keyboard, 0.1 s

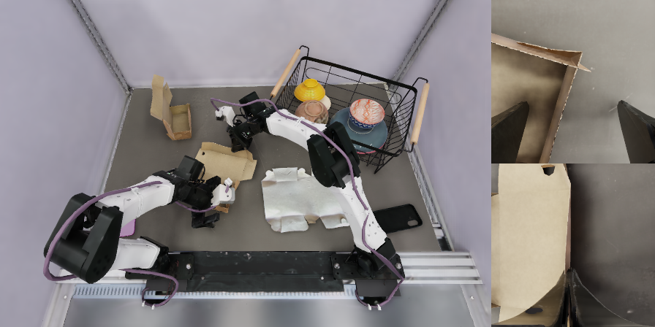R -76 812 514, -74 68 2, 27 27 93, 2. L -135 826 280, 59 80 -5, 3 -8 -100, 91. Camera 850, -3 87 48, 100 4 0

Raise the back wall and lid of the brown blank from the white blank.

R> x2
